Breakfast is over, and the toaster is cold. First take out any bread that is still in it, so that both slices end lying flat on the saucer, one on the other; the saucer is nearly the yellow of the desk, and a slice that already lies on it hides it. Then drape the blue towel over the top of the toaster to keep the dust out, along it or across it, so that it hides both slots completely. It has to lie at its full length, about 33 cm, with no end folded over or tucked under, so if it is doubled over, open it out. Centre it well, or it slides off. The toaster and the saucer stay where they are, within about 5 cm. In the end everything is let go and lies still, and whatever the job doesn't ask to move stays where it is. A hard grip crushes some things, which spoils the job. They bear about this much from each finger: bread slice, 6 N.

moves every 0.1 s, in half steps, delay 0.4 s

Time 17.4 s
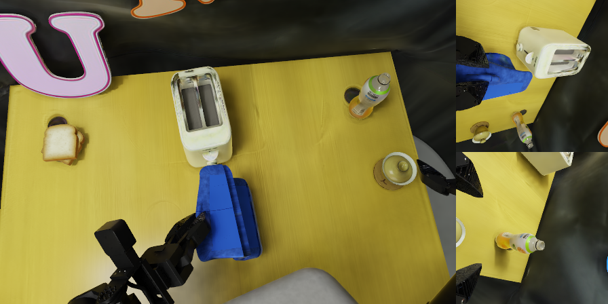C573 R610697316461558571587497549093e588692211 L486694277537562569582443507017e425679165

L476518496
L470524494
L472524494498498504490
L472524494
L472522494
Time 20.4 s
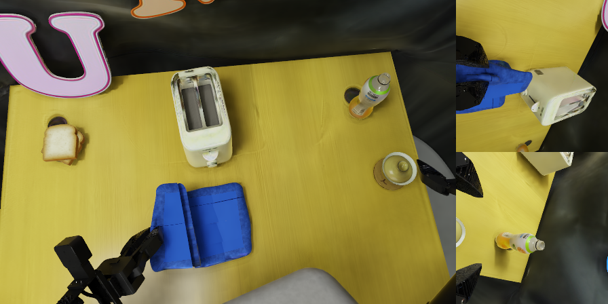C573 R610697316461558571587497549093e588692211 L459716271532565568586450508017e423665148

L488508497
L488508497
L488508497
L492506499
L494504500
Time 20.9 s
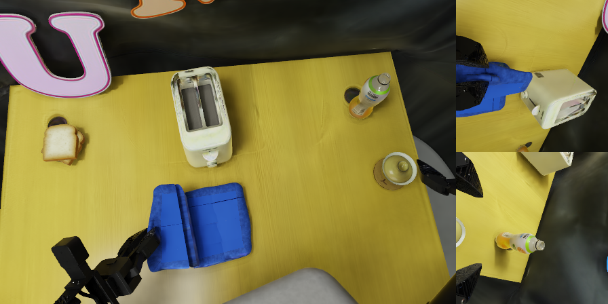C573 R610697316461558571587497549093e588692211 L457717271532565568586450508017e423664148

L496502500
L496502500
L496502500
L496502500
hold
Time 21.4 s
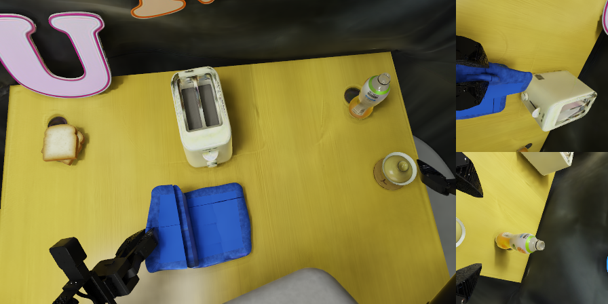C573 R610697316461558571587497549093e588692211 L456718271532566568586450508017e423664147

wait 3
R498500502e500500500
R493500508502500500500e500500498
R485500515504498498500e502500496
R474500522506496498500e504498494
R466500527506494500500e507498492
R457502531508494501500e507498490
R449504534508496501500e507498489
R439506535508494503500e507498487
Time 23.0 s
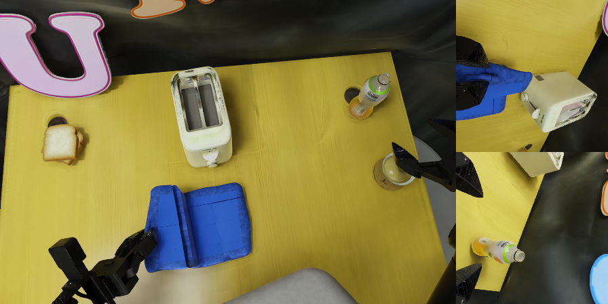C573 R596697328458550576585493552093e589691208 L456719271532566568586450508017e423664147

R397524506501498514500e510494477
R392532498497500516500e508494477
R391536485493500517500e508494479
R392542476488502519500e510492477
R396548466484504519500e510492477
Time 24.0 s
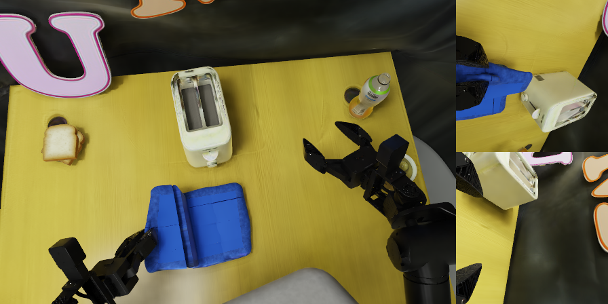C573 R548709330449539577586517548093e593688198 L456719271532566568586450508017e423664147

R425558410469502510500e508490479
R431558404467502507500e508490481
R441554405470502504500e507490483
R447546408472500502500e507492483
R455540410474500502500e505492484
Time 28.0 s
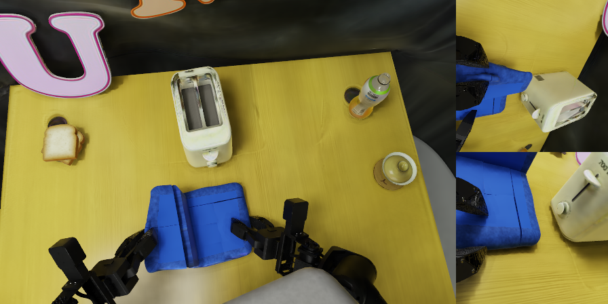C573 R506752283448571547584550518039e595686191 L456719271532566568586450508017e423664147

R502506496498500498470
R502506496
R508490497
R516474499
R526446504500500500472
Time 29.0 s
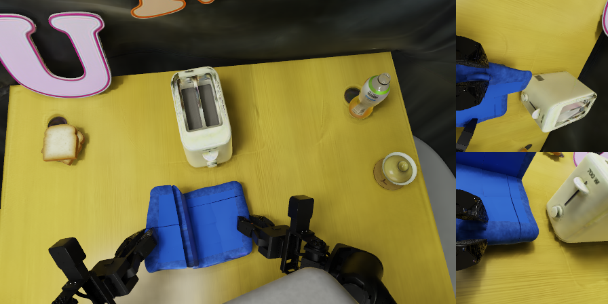C573 R509744283448572546585550518022e598685191 L456719271532566568586450508017e423664147

R510472507e516494505
R502488504e512496505
hold
hold
hold
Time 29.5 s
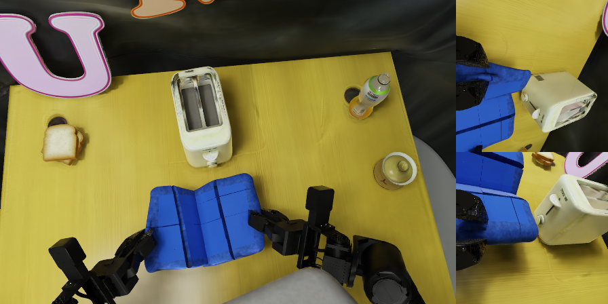C573 R515728284448572546585550518022e601684192 L456719271532566568586450508017e423664147

hold
R504488502500500504490 L502492500500500498490
R508478505500500506490 L504484502500500494490
R519456512499500512490 L506466506503500486490
R527440514497500518490 L507452511506500480490
R538422521496502520490 L503440514506498476490
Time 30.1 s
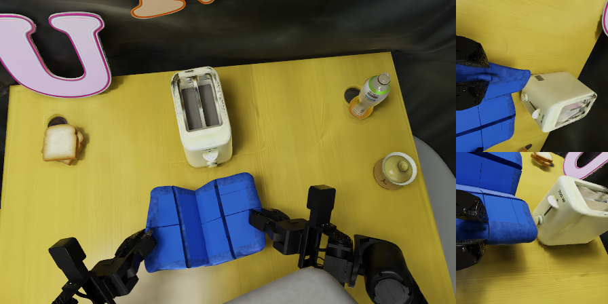C573 R515727284448571547585550518022e603683193 L456718271532566568586450508017e422664147

R544410522496502524490 L505432516506498472490
R548406526496502524490 L505426518508498471490
R548406526496502524490 L505426518508498471490
R539420537496502522490 L500436532506498474490
R532432549497502518490 L495446544506498478490
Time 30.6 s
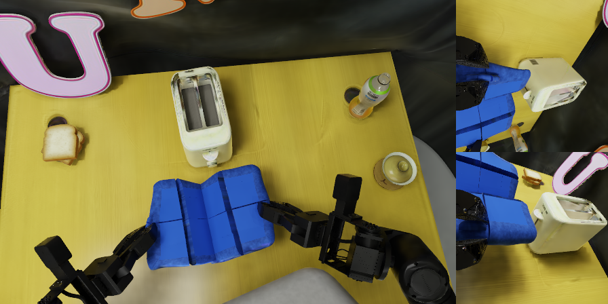C573 R520712287437564544576563517022e609680195 L459707273543557570576435506017e421663148

R516460547499500512490 L493468542505498486490
R505482539 L493488534502500494490
R498494530500500504490 L496496530500500496490
R498492530 L496496530
R498492530498500504490 L496496530500500496490
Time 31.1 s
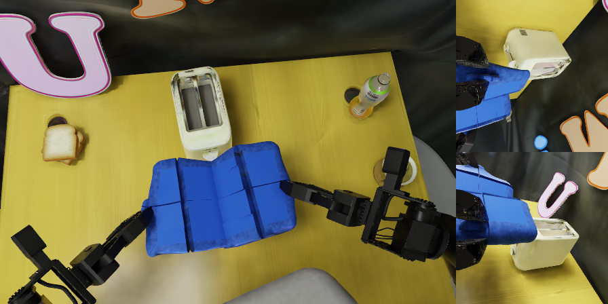C573 R528692295426552542562577513022e619674202 L460691280554541574558419503017e416664152

R498492530 L496494530
R498496522 L496496520500500496490
R496498520 L496498520
R494500524 L494502526
R494500530500500502490 L494500530
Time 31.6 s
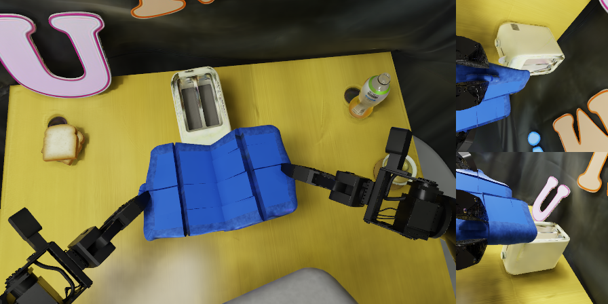C573 R528689302424550542559579513022e620674210 L459689287555539574556417502017e411666159

R494500532 L494500530
R494500532 L494500530
R494500532500500502490 L496502532500500498490
R494500530 L496502532
R496500526 L496500526
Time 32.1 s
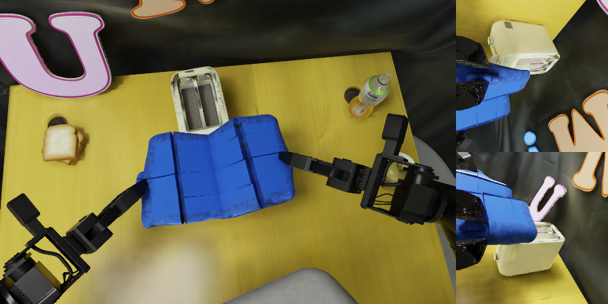C573 R527689308424550542559580513022e620674216 L457689293556538574554416502017e407667165

R494500526 L494500526
R494502528 L494502528500500498490
R494500530500500502490 L494502530
R492500531 L494500530
R492500531 L494500530
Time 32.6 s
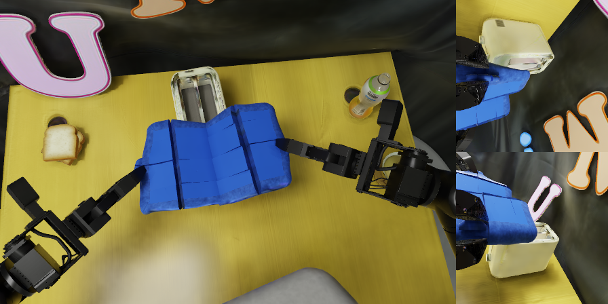C573 R525689315423549541558580512022e618675223 L456689300556537574554416502017e404668173

R492498529502500502490 L496500530500500498490
R492498529 L496500530
R494500526 L496500526
R494500526500500502490 L496500526
R492500527 L496500528500500498490
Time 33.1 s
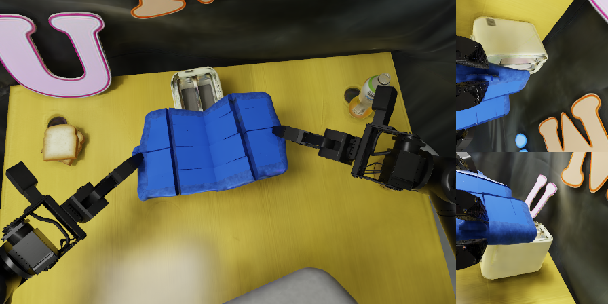C573 R524690323423549542558581512022e616675230 L454689307556537574553415502017e401669179

R492500529 L494500530
R492498531500500504490 L494502530500500498490
R492498531 L496500530
R492500529 L496500530500500498490
R492498529 L496500530
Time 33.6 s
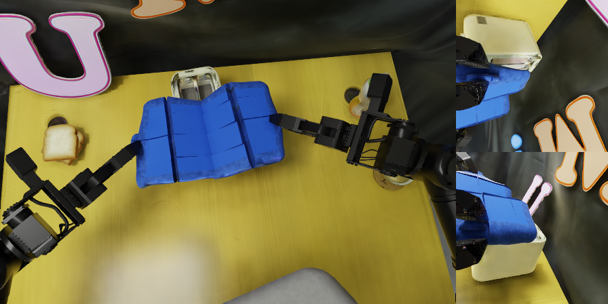C573 R522690329423548542557581512022e614675236 L453690314557536574552415502017e400669186

R494500526 L496502524
R494500526 L496502526
R492500527 L496502528500500498490
R492498529500500502490 L496502530
R492498529 L496502530
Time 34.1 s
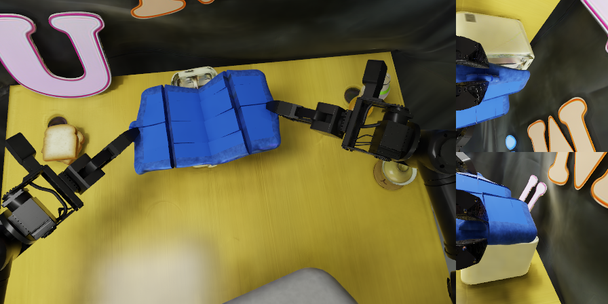C573 R521690337422547542556582512022e611674242 L451690321557535574551414501017e399669193

R492500529 L496500530
R492498529500500504490 L496500530502500498490
R492498529 L496502530
R492500525 L496502524
R492502525 L498502524
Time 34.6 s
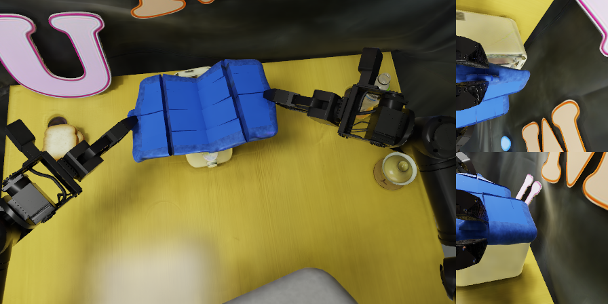C573 R519690343422547542556582512022e608673248 L449690328557535574551414501017e399669200

R492504527 L498506526500502498490
R492506527 L498508528
R492504529 L496508530
R492504529500498502490 L498506530500500498490
R492502525 L498506526
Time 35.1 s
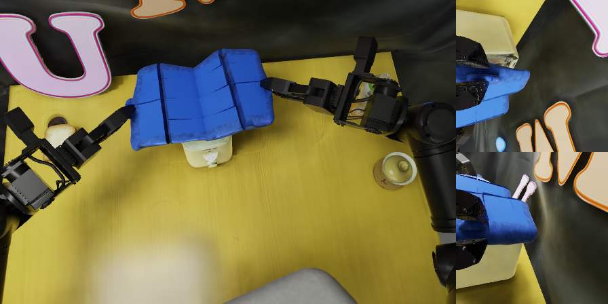C573 R518691350422546542555583512022e604671253 L448690335557534575550414501017e399670206

R494510520 L500512520
R493520515 L501520518
R493526515 L503526516
R493518511 L503520514
R496520506 L504522506
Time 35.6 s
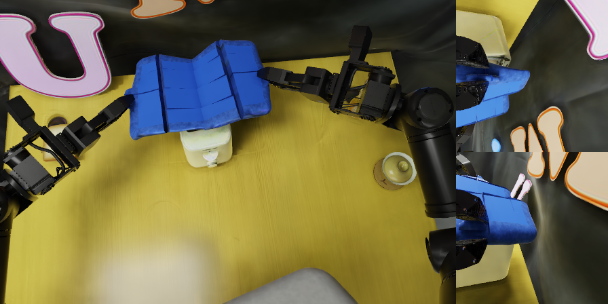C573 R516692357421545541554583512022e601669259 L446692342558533575549413500017e401670213

R496526502 L504526502
R496532500 L504532500
R496530498 L504530500
R496530498 L506530498
R498532498 L506532500
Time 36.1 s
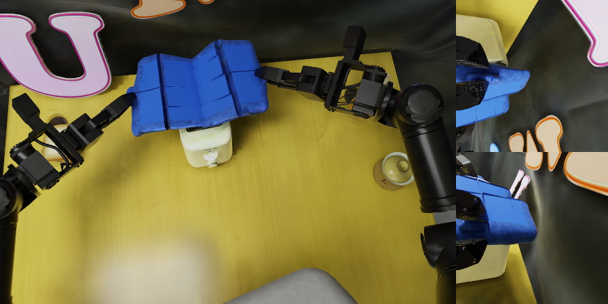C573 R515698360421545541554583512022e599668261 L446698345558533575549413500017e402671216

R498532498 L506532498
R496532496 L506532498
R494522496 L508520497
R494522494 L510520497
R494524494 L512520497
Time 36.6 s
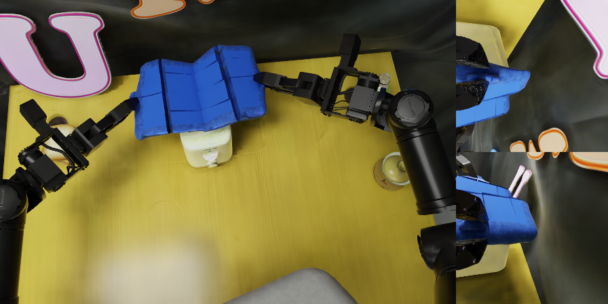C573 R515704360421545542554583513022e598669261 L446704345557533575549413500017e404672216

R492526493 L512524497
R491526491 L514524495
R489526489 L516524495
R485524487 L516526495
R483520485 L519524493
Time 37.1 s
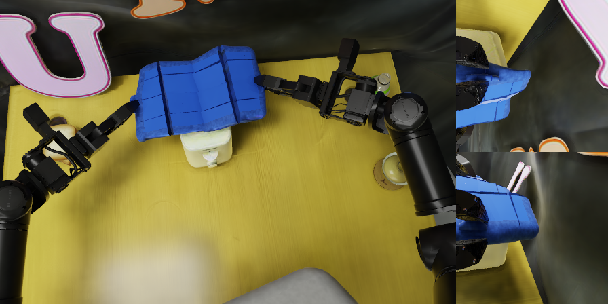C573 R516709361421545542554583512022e597670260 L445709345557533575549413500016e405673216

R481518482 L521522492
R481516484 L521524492
R481516482498496504490 L523526490
R481512484498496504490 L525520492496504496490
R487512489 L519520493
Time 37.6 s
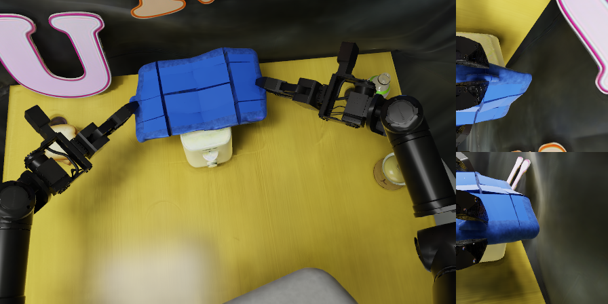C573 R517713362422545543555583512022e597670260 L444711346556532576549413500017e406673217

R494512496 L508520495
R494512496 L509522493
R494512496 L509524493
R496510496 L509526493
R498512496 L509528493
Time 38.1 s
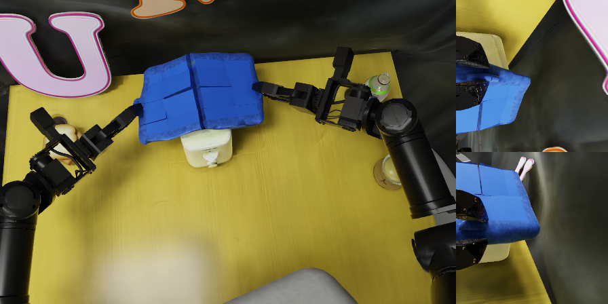C573 R515716360421545542554584512021e596671260 L446714346558531575548412500017e406674218

R498514498 L509530493
R498516496 L509530493
R498516496 L507526490
R498514494 L506514494498502500486
R498514494 L506504496500502500492
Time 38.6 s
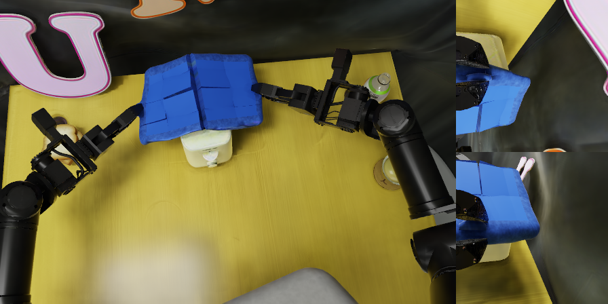C573 R515717360420544542553584512021e596671260 L446715346558531576547412499017e407674218

R498512494 L506504498500500500492
R498512494 L506504498500500500492
R498514494 L506504498
R498512494 L504500498
R498510494 L504500498
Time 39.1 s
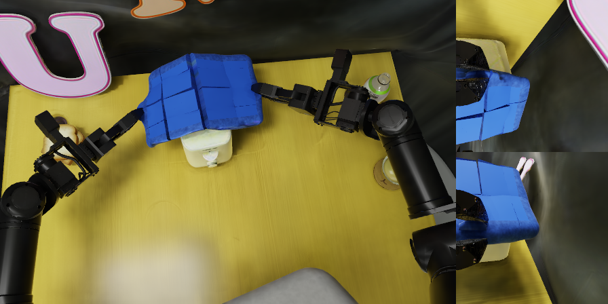C573 R514717360420544542553584512021e595671260 L446718345558532575548412500008e407675218

R498510494
R498510494
R498508494
R498508494
R498508494
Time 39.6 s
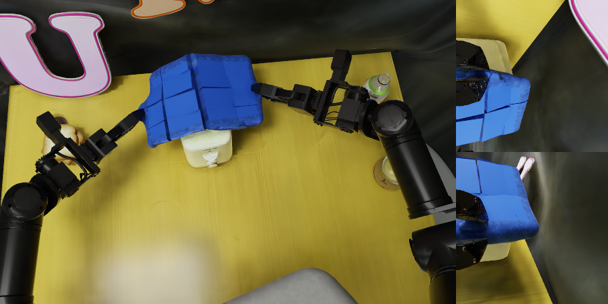C573 R514718360420544542553584512021e595671260 L447719345558532575548413500008e408675218

R498508494498500500524 L500500500500500500537
R498508494498500500524 L500500500500500500537
R498506496498500500521 L500500500500500500531
R500494504502500500509 L498500500500500500513
R502492506
R500492504
R502496504
hold
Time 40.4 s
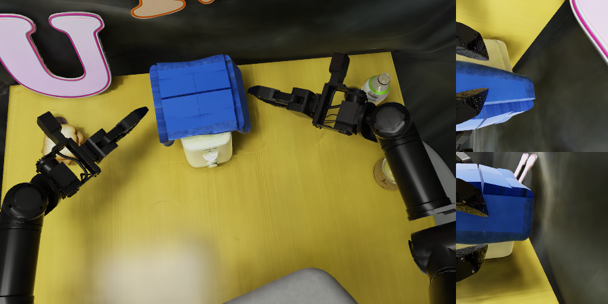C573 R514720359421545541554584511043e595672260 L447719345558532575548412500042e408675218

R504498500 L496500498
R508498499 L494498496
R514494495 L487496491
R519494491 L485492487
R523494492 L481492484
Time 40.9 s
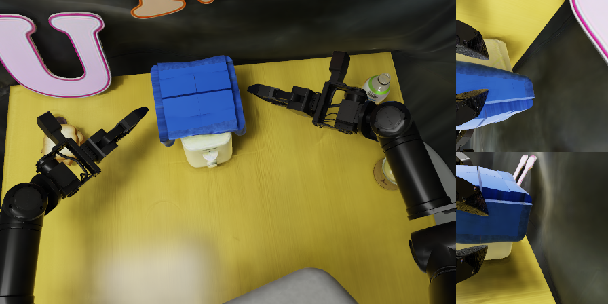C573 R514719360421545541553584512044e595671260 L447719345558532575548412500044e408675217

R525494492 L479492482
R527484490 L477486480
R529476488 L478478478
R531456486500500500513 L474460474500500500514
R535444483500500500513 L472446468500500502514
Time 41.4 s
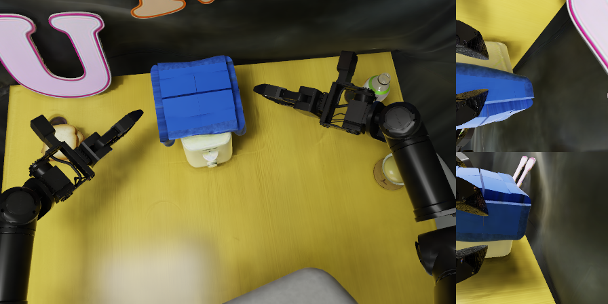C573 R518717359421545541553584512044e598671259 L444718342558532575548412500044e405674215

R535436483500500500519 L470438470500500502519
R533440483500500500513 L474440468500500502513
R523456488500500500512 L480456476502500502511
R517472491500500500507 L487472485502500500506
R507490492 L495488492
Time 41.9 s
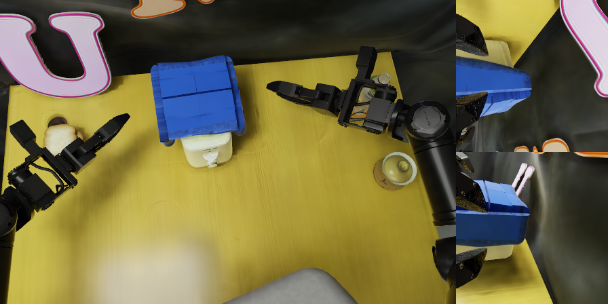C573 R526707355421545541553584512056e605670255 L438709335558533575548412501056e400671208

L498496496
R498504498
hold
hold
hold
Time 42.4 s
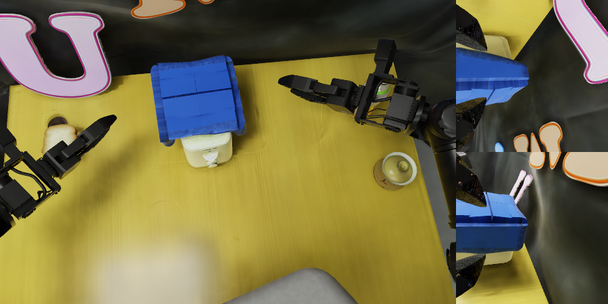C573 R531698353421545541553584512070e609668253 L434701331558532575548412500069e397667203

hold
hold
hold
hold
hold
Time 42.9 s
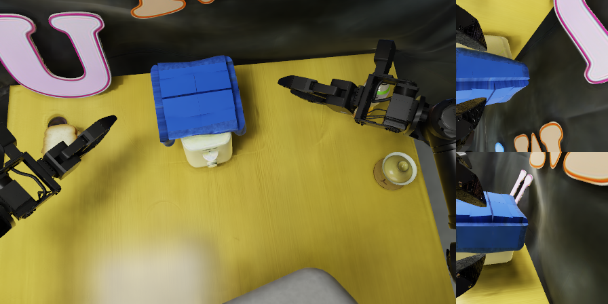C573 R531699353421545541553584512070e609668253 L435701331558532575548412500069e397667203

hold
hold
hold
hold
hold
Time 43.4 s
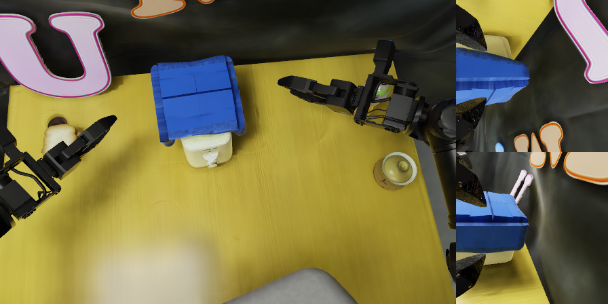C573 R530699353421545541553584512070e609668253 L435701331558532575548412500069e397667203

done
